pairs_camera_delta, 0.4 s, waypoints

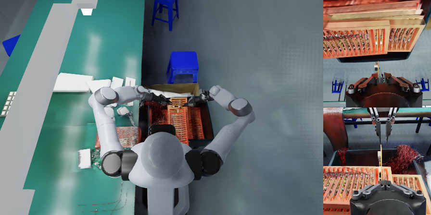R 172 -11 1451, -75 32 58, -2 -89 46, 1. L 76 -31 1413, 83 24 50, -1 -89 46, 15. Camera 1265, 1 -46 -89

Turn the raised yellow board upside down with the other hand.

R: position x=+0 y=+0 z=+0 rotation rx=+0.0 ry=-0.1 rz=+0.2 grip=-1 | L: position x=+3 y=+6 z=+7 rotation rx=+0.0 ry=+0.0 rz=+0.2 grip=-1
